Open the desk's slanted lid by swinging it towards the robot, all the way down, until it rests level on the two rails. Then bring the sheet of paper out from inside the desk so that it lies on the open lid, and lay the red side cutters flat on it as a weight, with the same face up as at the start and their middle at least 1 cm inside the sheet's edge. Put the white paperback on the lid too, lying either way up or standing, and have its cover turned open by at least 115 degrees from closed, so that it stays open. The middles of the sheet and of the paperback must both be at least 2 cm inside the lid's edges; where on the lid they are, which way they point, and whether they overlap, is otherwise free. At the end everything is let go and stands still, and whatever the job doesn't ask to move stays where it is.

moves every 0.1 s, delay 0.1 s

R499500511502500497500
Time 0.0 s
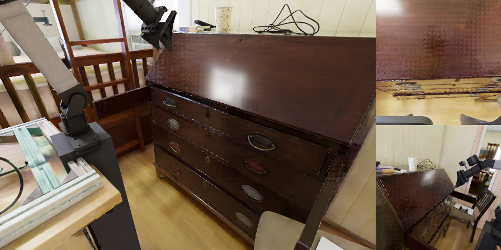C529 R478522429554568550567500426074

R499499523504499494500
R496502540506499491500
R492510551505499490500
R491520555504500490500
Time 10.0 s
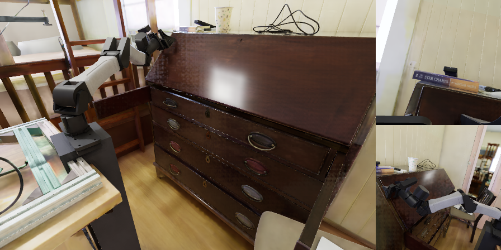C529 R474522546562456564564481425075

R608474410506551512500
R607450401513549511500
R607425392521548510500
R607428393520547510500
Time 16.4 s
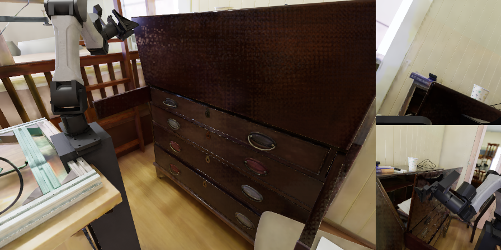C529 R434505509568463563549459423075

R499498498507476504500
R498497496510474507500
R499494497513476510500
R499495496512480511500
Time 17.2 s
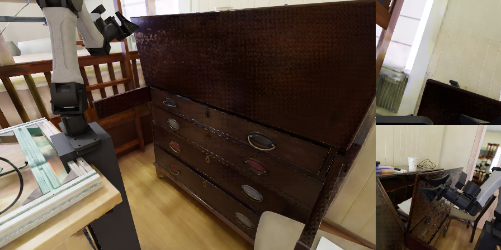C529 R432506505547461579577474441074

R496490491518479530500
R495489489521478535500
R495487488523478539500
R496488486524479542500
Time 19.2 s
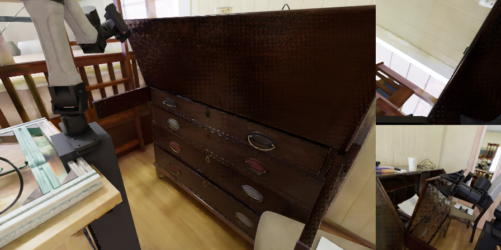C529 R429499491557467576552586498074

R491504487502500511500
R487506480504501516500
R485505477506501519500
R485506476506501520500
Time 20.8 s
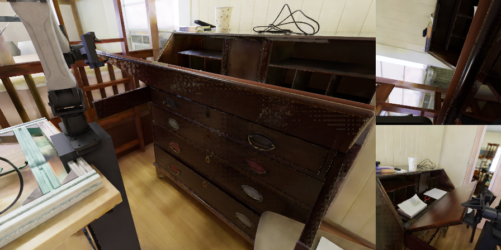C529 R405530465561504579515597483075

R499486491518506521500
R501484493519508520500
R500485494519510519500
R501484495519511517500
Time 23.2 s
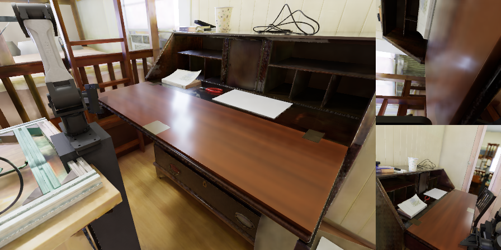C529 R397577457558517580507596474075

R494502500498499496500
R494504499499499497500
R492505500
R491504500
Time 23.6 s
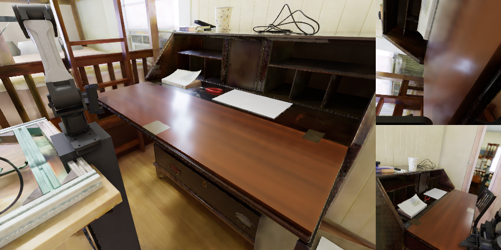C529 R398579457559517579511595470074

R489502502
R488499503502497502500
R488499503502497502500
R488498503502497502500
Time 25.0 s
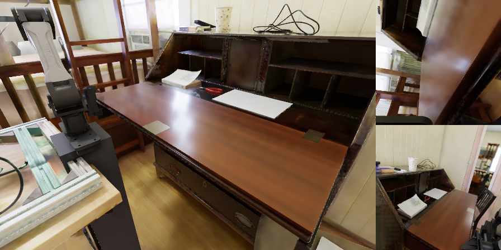C529 R395582455557520580518592465074

R475483490489489498500
R474484489485486497500
R473485490484485497500
R476479494484485497500
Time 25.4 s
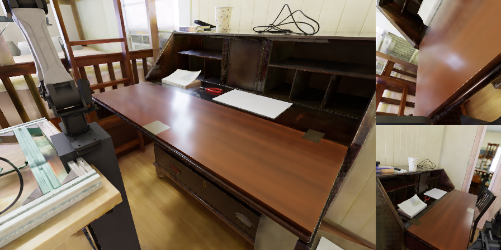C529 R390579451551529581530582452074

R478472498483484497500
R482462502483484497500
R485458503483484497500
R502459503484487497500
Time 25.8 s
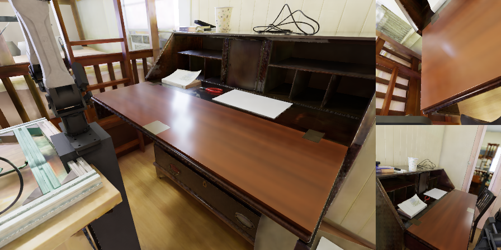C529 R385571448542543580544568441074

R518461502485490497500
R537465500487492496500
R546467499488493495500
R552468498488493494500
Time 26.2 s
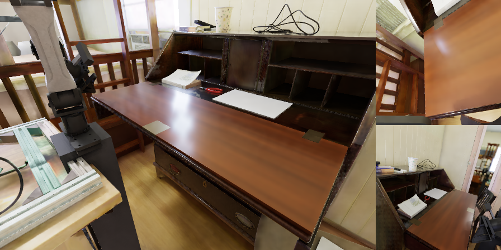C529 R394559448540554574550556433074

R553468498488493494500
R553467498488492494500
R553467498488491494500
R553466498489490494500
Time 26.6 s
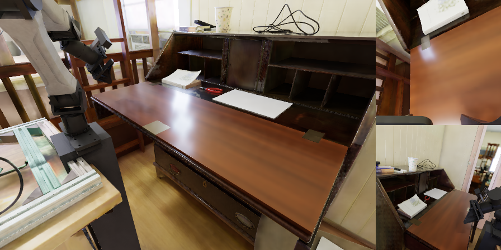C529 R418549446545562564551541425074

R553466497489490494500
R554468496490490494500
R555470497490490494500
R556484494490491496500
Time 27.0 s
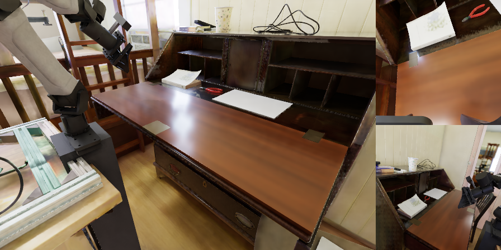C529 R438538444548566558553530421074

R558495491490492497500
R559505487491493498500
R560508487492493499500
R560508488494494499500
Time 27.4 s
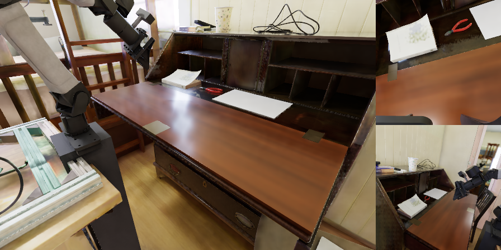C529 R459540440549572549553521418074

R562506490495494499500
R563505490496495499500
R564505489496495499500
R565506488496496498500
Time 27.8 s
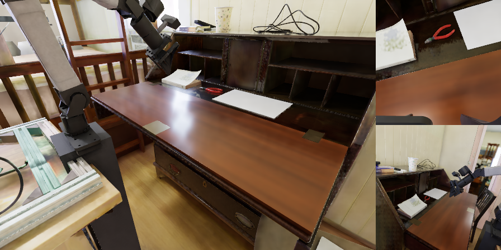C529 R480544435548576544552516416074

R566506488495497498500
R567506487495497498500
R567506486495498498500
R567508484495498498500
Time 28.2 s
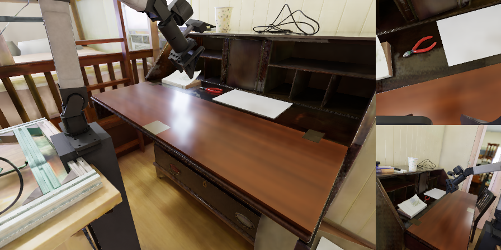C529 R500547432548578540551512415074

R567509483494499499500
R567510482494499499500
R568510482494500498500
R566510482494500498500
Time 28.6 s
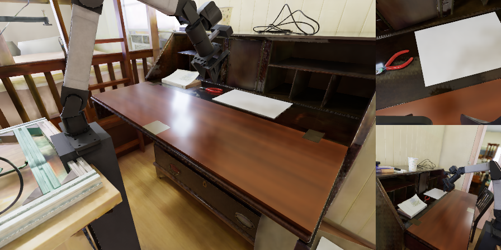C529 R525551427549581533549506413074

R565512483494500499500
R557518487496500499500
R550523491497500498500
R541529494
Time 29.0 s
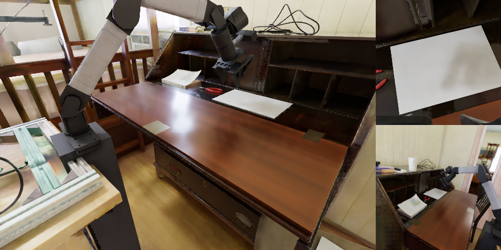C529 R544557425549582529549502413074

R537531497
R530527496
R523522494
R517513492
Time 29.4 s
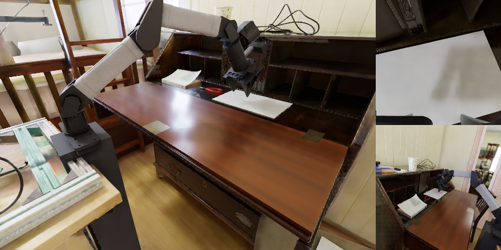C529 R552565427549582529549501413074

R514507491
R510504490
R507504490
R504505489
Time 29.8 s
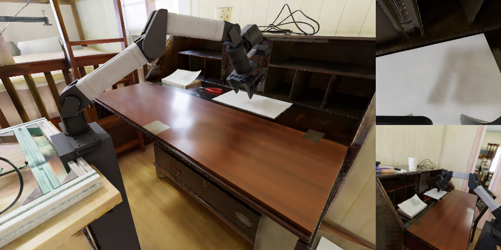C529 R555566428550582529550500413074

R504505489
R504506489
R504506489
R504505491
R502504495
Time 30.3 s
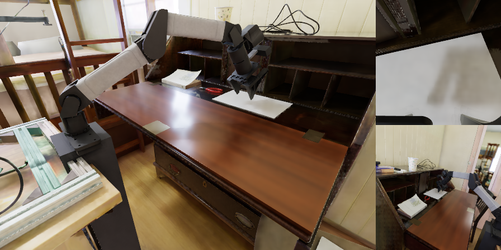C529 R556568425550582528549500413074

hold
R499499503
R499499503
R499499502
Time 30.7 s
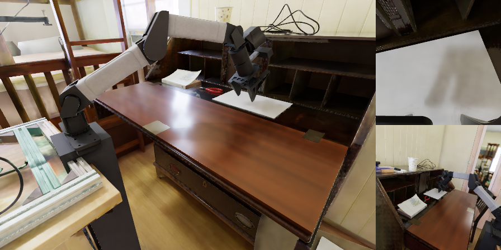C529 R556568424549582528549500413074

R499499502
R499499502
R499499502
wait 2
R500502500
R500505500
R499508500
R496511499
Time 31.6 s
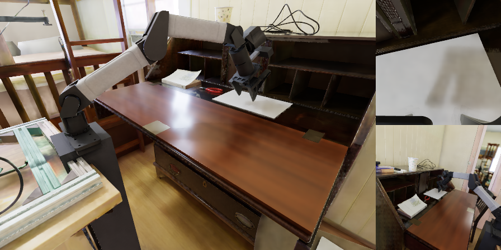C529 R557568425551581528549500413074

R496512498
R496511498
R496509499
R497507499
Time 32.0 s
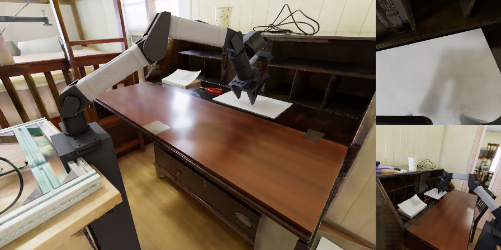C529 R557572425550582528549500413074

R497507499
R496508498
R496508499
R497507499
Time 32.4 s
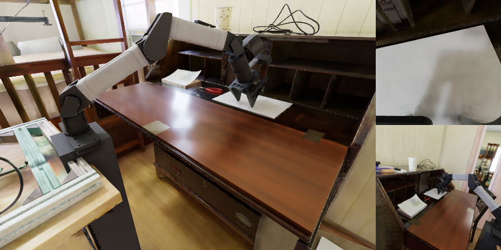C529 R557575425550582528549500413074

R500500500500500500500
R500500500
hold
hold
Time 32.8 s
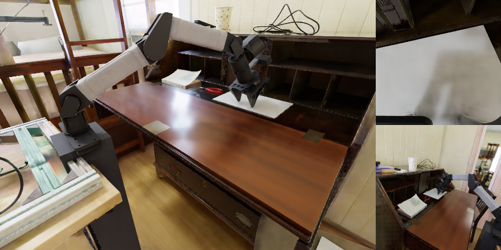C529 R558575425551581528549500413074

hold
hold
hold
R495502495
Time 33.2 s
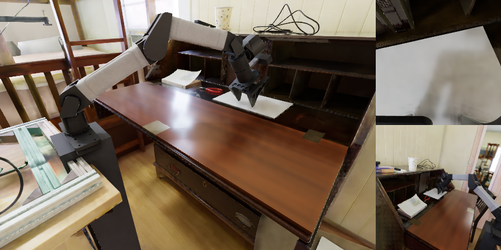C529 R558574425551581528549500413074

R490505490
R480507482
R471504475499500503500
R464504467498500505500
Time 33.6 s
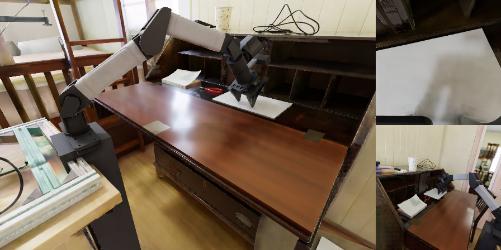C529 R555575424553579530550500413074

R463504462498501504500
R462504460498501504500
R461505460498501504500
R460505461498501504500
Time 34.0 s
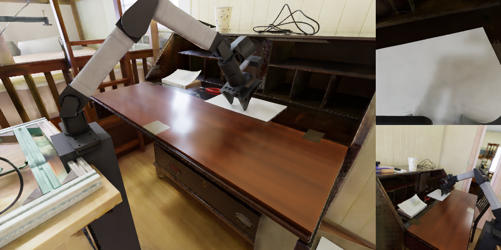C529 R547575416552580530550500414074

R459505463498502503500
R456506465498502504500
R455506466498502504500
R455507467498501504500
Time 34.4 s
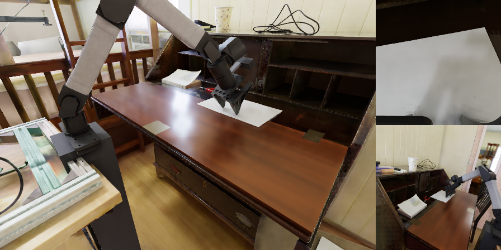C529 R535574407552580530550500413074

R455507467499501503500
R454508468499501503500
R453508468498501504500
R464508476498501504500
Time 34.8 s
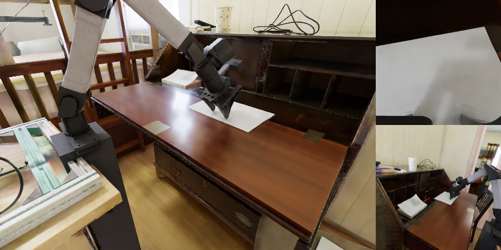C529 R524574399552580530550500414074

R466508478498501504500
R467508478499502503500
R464508477499502504500
R471508481499502504500
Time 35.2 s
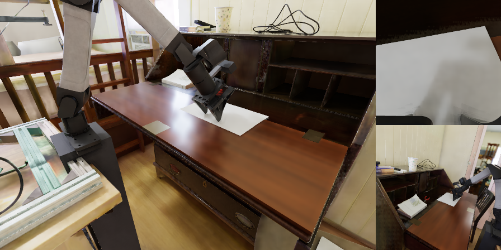C529 R518574395552580531550500414074

R474508483498502503500
R474508484499502503500
R473509484499502504500
R475509484498502504500
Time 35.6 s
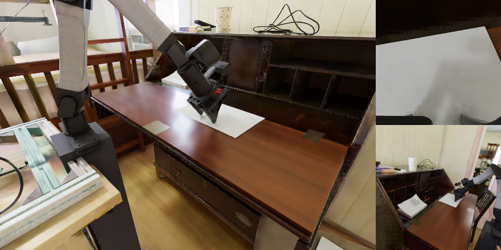C529 R514574392552580531551500414074

R476509486498502504500
R476509485498502504500
R476509485499502504500
R477510486499502504500
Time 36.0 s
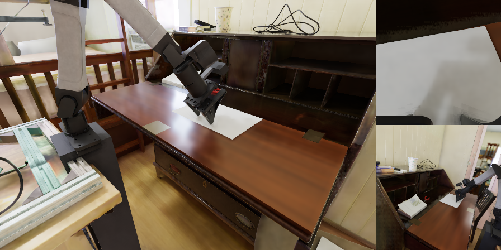C529 R512574391552580531551500414074

R479509488499502504500
R481510489498503504500
R482510490498503504500
R482510490498503504500
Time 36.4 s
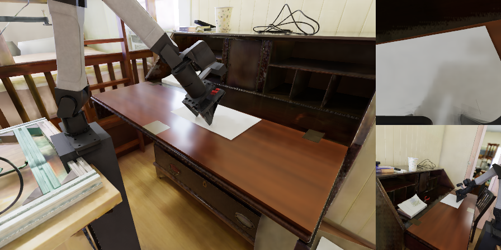C529 R511575390552579531551500414074

R500500500500500500500
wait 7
R500493500
R500486500
R500473504
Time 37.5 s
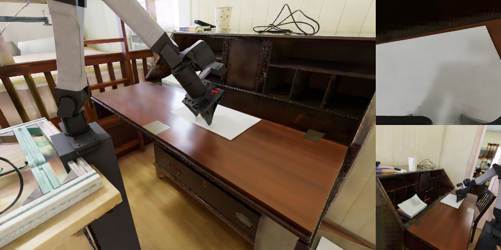C529 R510574390550581531551501414074

R501461509501499497500
R501457529504495494500
R503456548507492491500
R496461564509490492500
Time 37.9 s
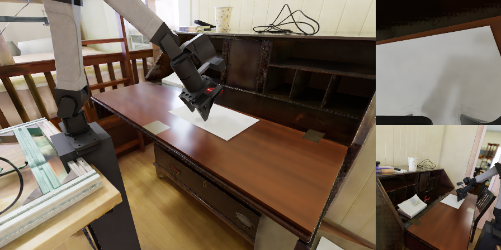C529 R508568395547582533555503416074

R490467569510489495500
R488468569511490496500
R489467570511490496500
R488466570512490496500
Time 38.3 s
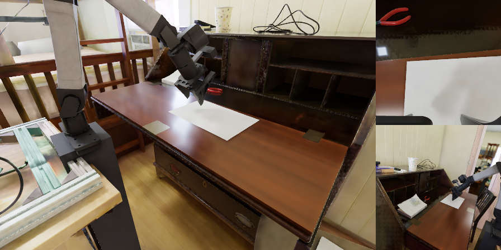C529 R503564416542579545565508425074

R488467571512490496500
R486469570512490497500
R486472571512490498500
R486475571511489499500
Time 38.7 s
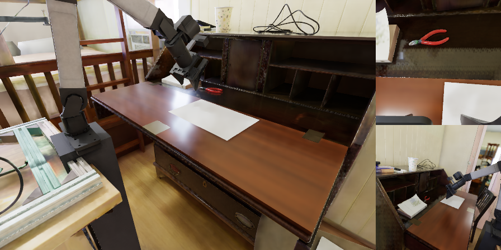C529 R499556437538573557575512435074

R484479570511489500500
R484479570511489500500
R483478570511489500500
R486480559509491500500
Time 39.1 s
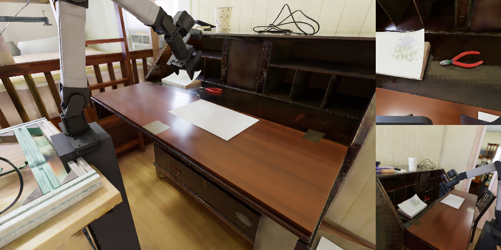C529 R494552458530569566582517446074

R488482548508493500500
R492485532507495500500
R495488523506497500500
R497490517505498500500
